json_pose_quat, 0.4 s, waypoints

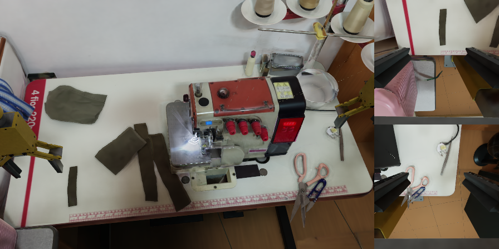R 432 -462 172, 2 0 -100, 0 -100 0, 91. L 375 380 179, -9 -4 -100, 1 -100 4, 91. Camera 9 48 986, 50 -5 -86, -11 -99 0
{"right": {"position": [0.432, -0.462, 0.172], "rotation": [0.001, 1.000, 0.001, 0.010], "gripper": 0.091}, "left": {"position": [0.375, 0.380, 0.179], "rotation": [0.021, 0.999, 0.004, -0.045], "gripper": 0.091}}

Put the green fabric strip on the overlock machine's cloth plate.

{"left": {"position": [0.430, 0.352, 0.062], "rotation": [0.009, 1.000, 0.015, -0.017]}}
